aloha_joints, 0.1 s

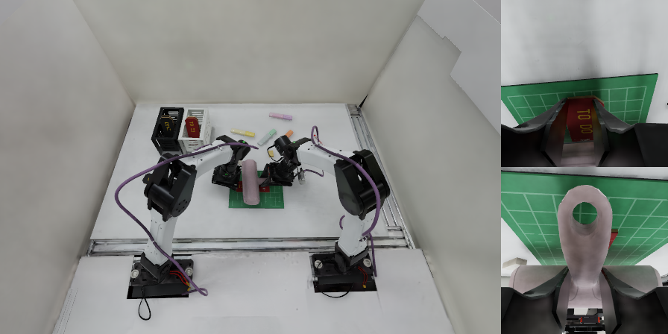R joints 25 110 72 -44 -18 116, 314 -60 44, -1 34 -94, -100 -2 0, 29. L joints -38 122 91 -64 -8 -117, 314 65 22, 2 18 -98, 99 -17 -1, 24. Camera -110 19 852, 52 -3 -85, -4 -100 0
[-0.671, 2.134, 1.591, -1.123, -0.146, -2.045, 0.28, 0.441, 1.928, 1.259, -0.763, -0.315, 2.028, 0.33]

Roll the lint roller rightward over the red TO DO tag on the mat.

[-0.668, 2.166, 1.567, -1.073, -0.141, -2.036, 0.27, 0.444, 1.962, 1.225, -0.710, -0.303, 2.029, 0.00]
